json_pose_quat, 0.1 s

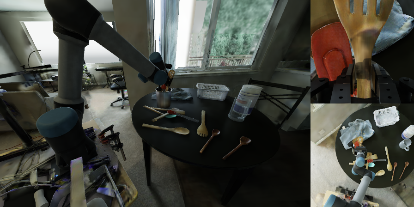R 704 55 200, 63 17 -76, 24 -97 -2, 21. Camera 70 -490 444, 59 66 -46, 74 -68 -3
{"arm": {"position": [0.704, 0.055, 0.200], "rotation": [0.050, -0.931, -0.113, -0.344], "gripper": 0.021}}

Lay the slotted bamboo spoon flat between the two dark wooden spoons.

{"arm": {"position": [0.705, 0.055, 0.203], "rotation": [0.051, -0.930, -0.112, -0.345], "gripper": 0.000}}
